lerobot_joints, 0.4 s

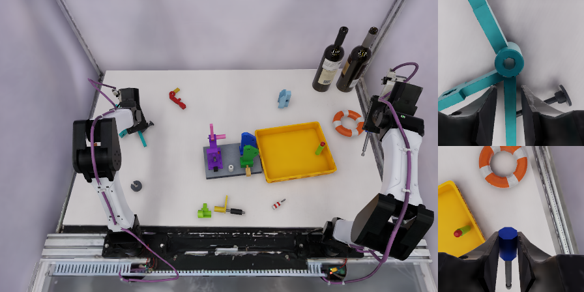R joints -22 75 68 -38 -1 -4, 326 -432 220, 67 -24 -70, -30 -95 4, 20. L joints 3 116 71 -11 -15 -17, 451 365 18, 51 28 -81, 43 -90 -4, 23. Camera -170 12 970, 49 3 -87, 1 -100 -3
{"right_j1.pos": -22.4, "right_j2.pos": 75.0, "right_j3.pos": 68.1, "right_j4.pos": -37.7, "right_j5.pos": -1.3, "right_j6.pos": -4.4, "right_grip.pos": 23, "left_j1.pos": 3.2, "left_j2.pos": 115.8, "left_j3.pos": 70.5, "left_j4.pos": -11.5, "left_j5.pos": -15.1, "left_j6.pos": -17.1, "left_grip.pos": 28}

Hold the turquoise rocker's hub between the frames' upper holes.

{"right_j1.pos": -22.4, "right_j2.pos": 75.0, "right_j3.pos": 68.1, "right_j4.pos": -37.6, "right_j5.pos": -1.3, "right_j6.pos": -4.4, "right_grip.pos": 0, "left_j1.pos": 3.4, "left_j2.pos": 115.9, "left_j3.pos": 70.7, "left_j4.pos": -10.4, "left_j5.pos": -15.3, "left_j6.pos": -16.6, "left_grip.pos": 29}
